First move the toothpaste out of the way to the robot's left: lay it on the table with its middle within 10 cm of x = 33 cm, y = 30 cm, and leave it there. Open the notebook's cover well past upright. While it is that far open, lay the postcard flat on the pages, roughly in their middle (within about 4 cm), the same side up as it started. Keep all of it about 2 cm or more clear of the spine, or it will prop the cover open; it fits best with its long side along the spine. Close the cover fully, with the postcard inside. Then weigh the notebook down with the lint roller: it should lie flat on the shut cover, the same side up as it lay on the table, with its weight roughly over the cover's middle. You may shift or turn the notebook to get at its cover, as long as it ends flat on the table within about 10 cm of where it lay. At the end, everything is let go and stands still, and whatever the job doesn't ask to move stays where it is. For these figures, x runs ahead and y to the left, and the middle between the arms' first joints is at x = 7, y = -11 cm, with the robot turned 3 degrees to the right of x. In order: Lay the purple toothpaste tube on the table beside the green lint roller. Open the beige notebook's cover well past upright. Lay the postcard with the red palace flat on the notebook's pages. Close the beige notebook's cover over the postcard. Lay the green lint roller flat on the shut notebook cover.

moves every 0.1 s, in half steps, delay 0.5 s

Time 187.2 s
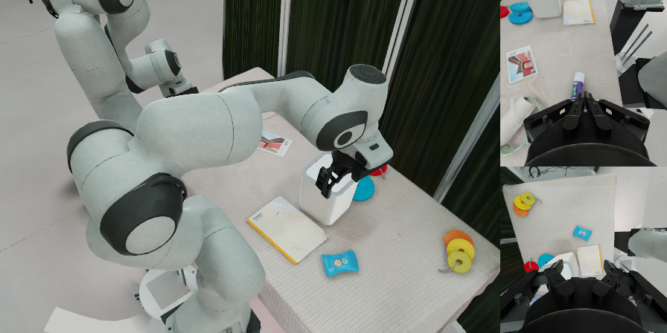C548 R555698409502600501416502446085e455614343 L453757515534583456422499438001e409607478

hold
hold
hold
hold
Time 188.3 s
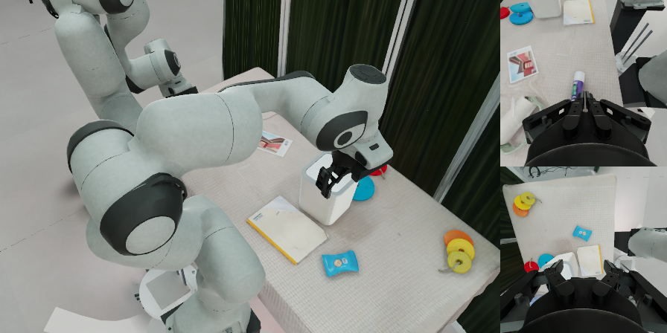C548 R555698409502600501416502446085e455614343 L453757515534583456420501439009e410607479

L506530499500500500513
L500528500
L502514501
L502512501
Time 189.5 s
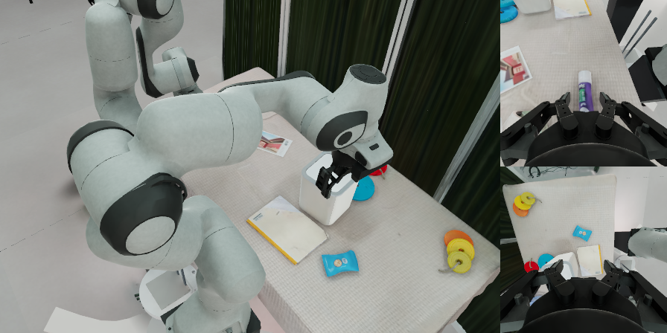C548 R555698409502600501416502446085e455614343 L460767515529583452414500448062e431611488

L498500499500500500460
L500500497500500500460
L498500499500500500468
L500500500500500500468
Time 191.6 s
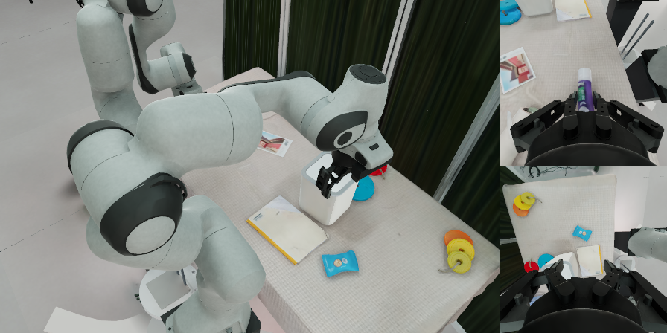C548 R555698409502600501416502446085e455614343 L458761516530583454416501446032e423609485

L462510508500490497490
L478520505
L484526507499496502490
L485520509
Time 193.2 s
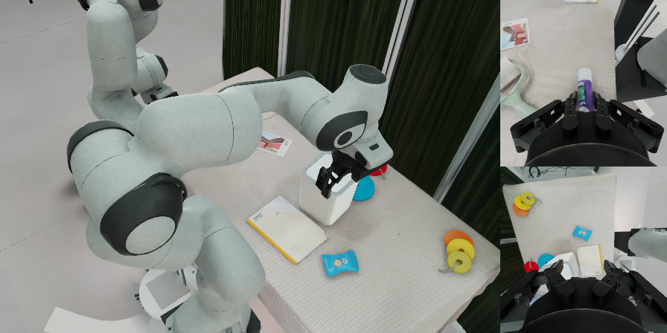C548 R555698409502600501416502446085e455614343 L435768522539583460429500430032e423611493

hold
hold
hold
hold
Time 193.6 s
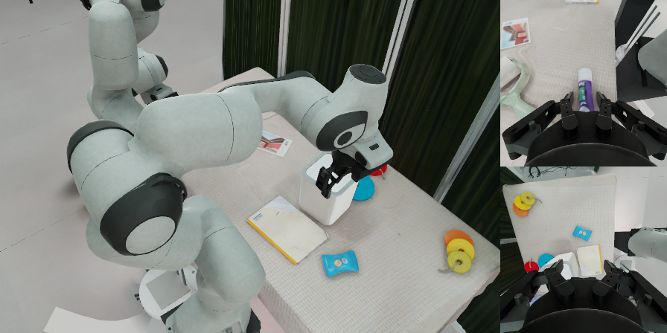C548 R555698409502600501416502446085e455614343 L435768522539583460429500430053e424612493

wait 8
R492514507501510506500 L500470500502498501500
R484528513501518508500 L503440500500496503500
R479538516501520511500 L504418498500494503500
R490522512501512506500 L497452495
R484528513501518508500 L504466495498486512500
R476542520501528514500 L518462497496474520500
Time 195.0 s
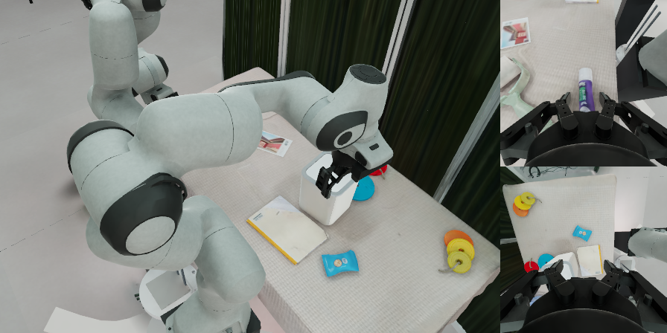C548 R555698409501600501415501448085e456614343 L435768522539583460429499430060e422611492

R470558524502532517500 L542452498499470520525
R476554527503532515500 L550464492496468517525
R477542522501528514500 L563490486493474518522
R476540520503524513500 L573498492495478516513
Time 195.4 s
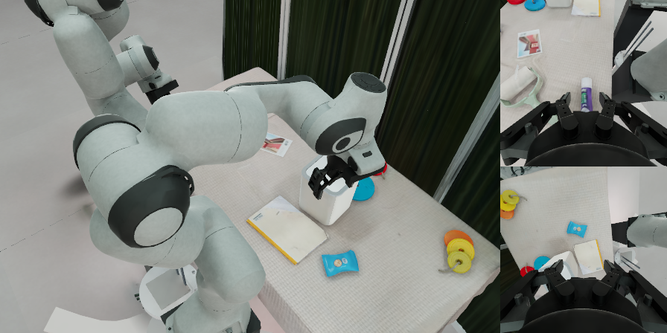C548 R551704412494600502408495461085e459612346 L436756522539584462435496425060e401608474

R483534517502520510500 L563500492494480511500
R482534516502520510500 L559502491494480511500
R479536519501522511500 L563498495496476512500
R479534519501520511500 L563500492496480512500
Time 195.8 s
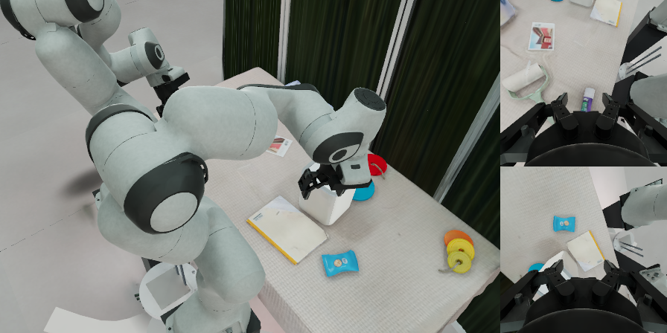C548 R545716416482598506403484483085e463610349 L447749521535588467454485413081e396608465

R481536518501522511500 L563502492496480512500
R482534519501524511500 L563500495493478512500
R481536518502520510500 L563498495494480511500
R482536519502520510500 L565502493494480511500
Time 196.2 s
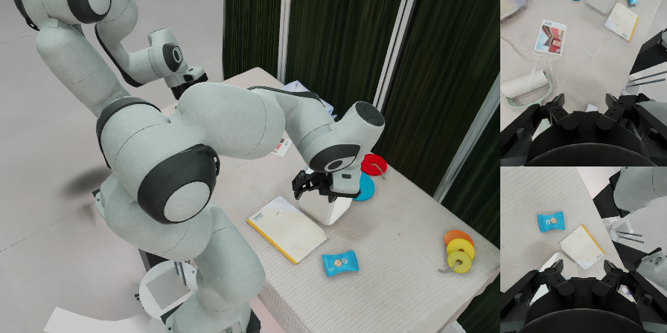C548 R540723420476596511403476499085e467609352 L461748519533589468470477407085e401607468

R481534518502522510500 L565504493494478511500
R481534518502520510500 L566504492492480509500
R481536518500520510500 L566504492491480508500
R482536519501522511500 L566506492491478508500
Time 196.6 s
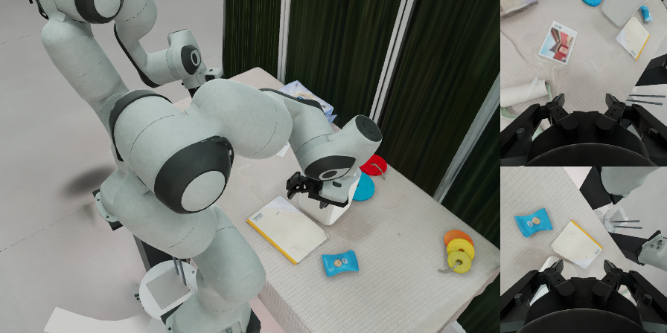C548 R537729422470594515406469512085e471608355 L472748517530590468484471406085e407607471

R482536519502522510500 L568506489491480508500
R481534518502522510500 L570510490491480505500
R481534518501520511500 L566510492491478505500
R482536519501520511500 L567510490488480506500
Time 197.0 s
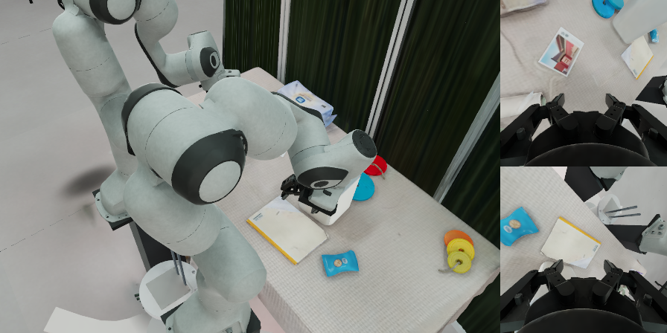C548 R532737426466591522413461528085e476607358 L488749514529590466504464407085e418607475

R485540519502522510500 L571508488488480506500
R485542519502522510500 L572510491488478506500
R486544517502522510500 L570512490491480505500
R494554521502520510500 L568512489491480505500
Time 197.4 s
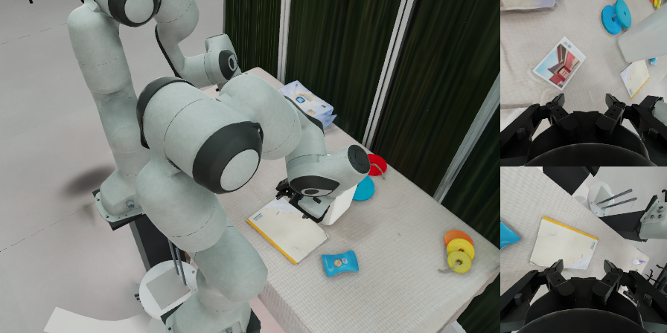C548 R529743429463589528421454540085e481606362 L500751512529589464518458411085e428608478

R500560523502520510500 L567512490488478506500
R501562521502520510500 L562512491488480506500
R503534513502510504500 L535506498493488502500
R502514507 L514520501494490501500
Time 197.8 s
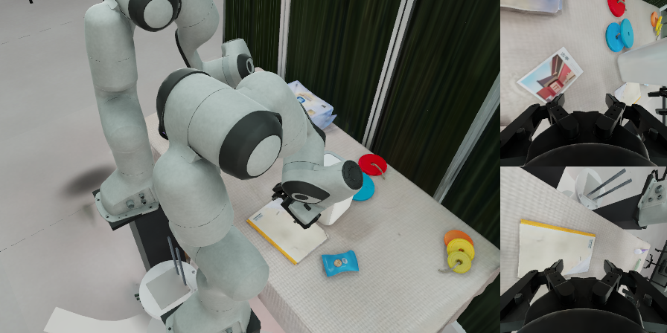C548 R525753433461585535434447553085e491607370 L517754509531586460535451420085e440612480

R502506504 L502530501494486501500
R499514502 L504538501494488501500
R499516502 L509526502494490501500
R502510504 L507516503496492499500
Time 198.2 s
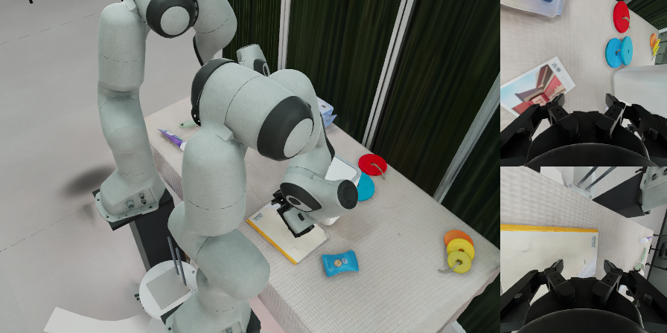C548 R524763436460582541444443560085e501610380 L528756507534584458546447429085e448616482

R500508503 L505512504497494500500
R500504503 L502512501
R500504503 L503512503
L500512503
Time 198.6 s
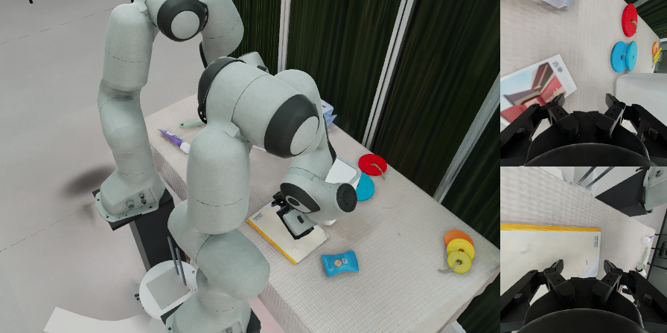C548 R524765436460582541444443560085e503611382 L529763506536583457552444436085e453619484

L500514503
L499510504
L500508503
L500502503
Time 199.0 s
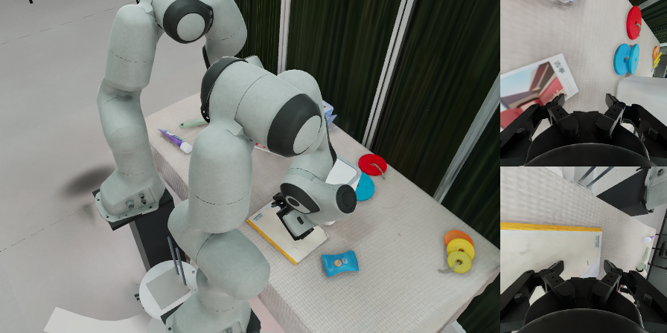C548 R524766436460582541444443560085e504611383 L530766506537582457554443439085e456621485

hold
L499500504
L499500504
hold
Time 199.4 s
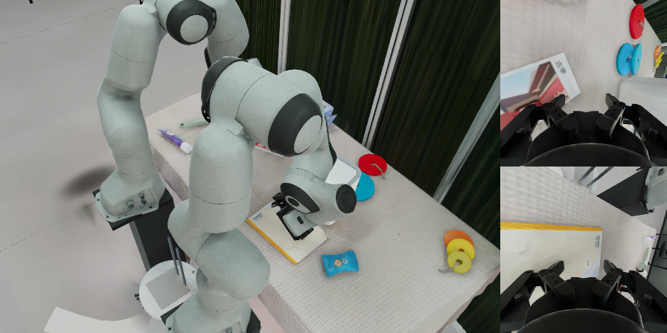C548 R524766436460582541444443560085e504612384 L530768506538582457554443439085e457622486

hold
hold
hold
R493500502 L496500512
R486500504 L491500524
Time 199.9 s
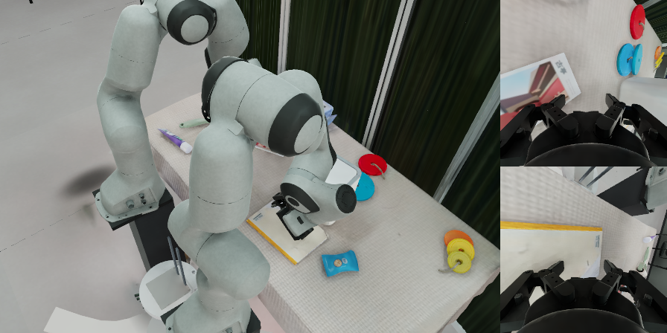C548 R524766436460582541444443560085e504612384 L530768506538582457554443439085e457622486

R482500503 L489500532
R480500502 L492500529
R482498500 L491502526
R480498499 L491502526
R480496499 L489502530
R480498502 L492500529
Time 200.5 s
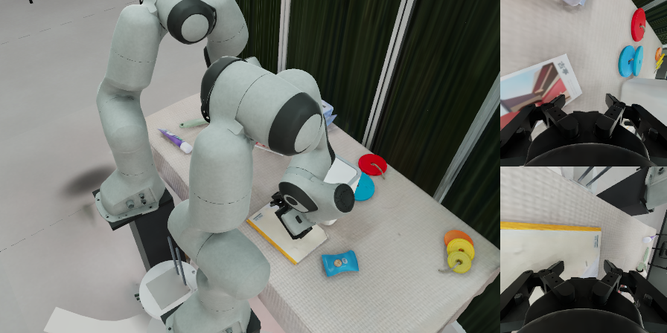C548 R523767437461582541444443560085e504612384 L529768510538582458555443439085e457622487

R480498502 L490502528
R480498502 L491502526
R482498500 L490502528
R482498500 L492502529
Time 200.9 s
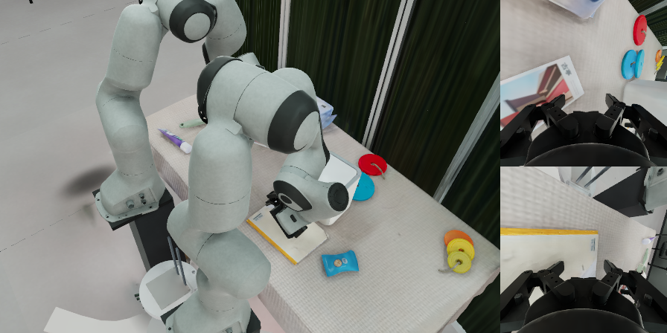C548 R520767438460582541444443560085e503611384 L527768516538582457555443439085e457623489

R482498500 L492502529
R480498502 L490502528
R487498500 L490502528
R494498498 L490500528
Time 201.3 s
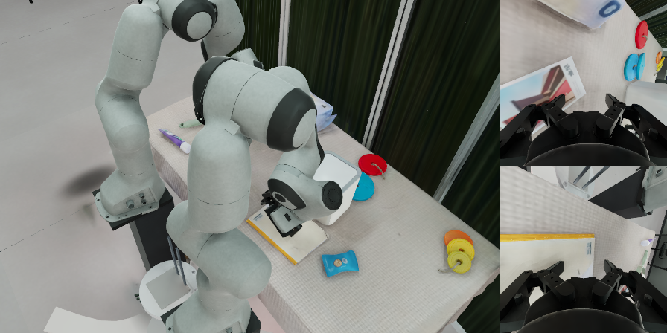C548 R516767439460582541444443560085e501611385 L525768521538582457554443439085e457624491

R501474496 L490502528
R501450496 L490502528
R524448483499502502460 L490502528
R545468470499500502460 L492502529
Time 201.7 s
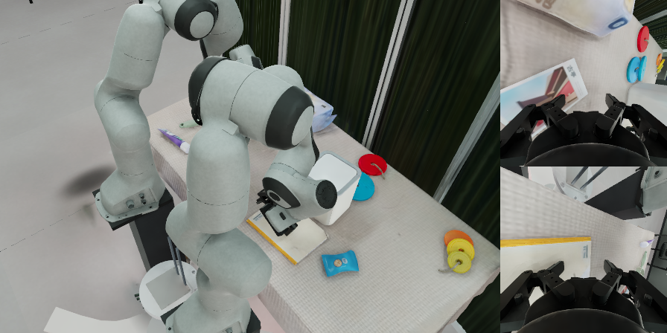C548 R513767440461582541444443560085e499610384 L523768528538582457554443439085e457625494

R564494459499500502460 L491502526
R566498463499500502468 L491502526
R543500476497498500477 L493502518
R542498477497498500486 L493500518
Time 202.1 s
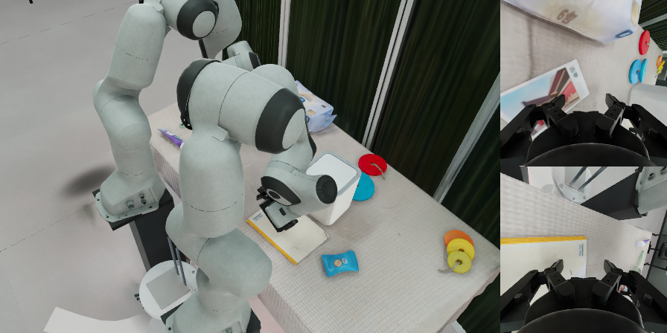C548 R514761440461582541444443560083e496609380 L521768533538582457554443439085e457626496

R551498472498500499495 L492500519
R548498472 L493502518
R545500473 L492502519
R548502472 L494502521
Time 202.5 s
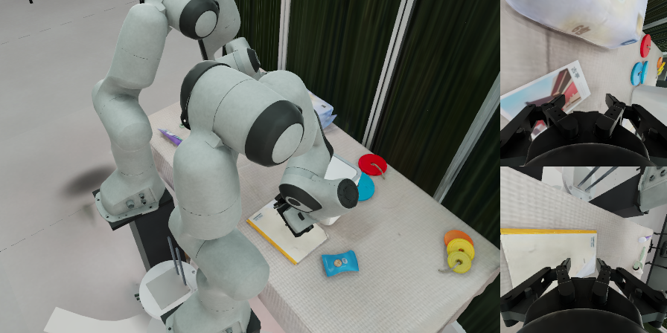C548 R526759433462583541444444561050e497608375 L520768539538582457554443439085e457627498

R547500474497498500500 L494502521
R537510476 L494500521
R528522481 L491502524
R519518487 L489502530
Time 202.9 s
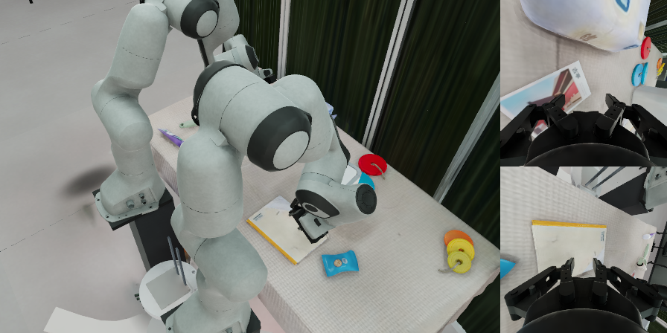C548 R536759428462584540443445561040e501609375 L518768543538582457554443439085e456628500

R509506492 L489502530
R496492499 L490502528
R496494499 L491502526
R495496496 L491502526
